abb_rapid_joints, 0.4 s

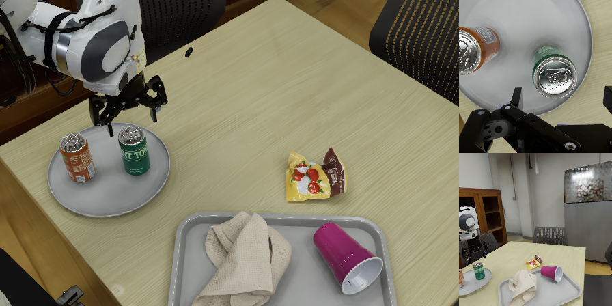R joints 42 25 -16 -122 14 146 126, 519 248 139, 0 2 -100, 92 -40 -1, 86. Camera 53 -414 977, 49 42 -76, 65 -76 0
MoveAbsJ [41.9,25.2,-16.4,-122.1,14.4,145.9,126.4], vmax, fine, tool0;
g_MoveTo 86.3;

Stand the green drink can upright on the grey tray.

MoveAbsJ [43.4,26.7,-16.9,-120.6,13.0,145.4,127.9], vmax, fine, tool0;
g_MoveTo 86.4;
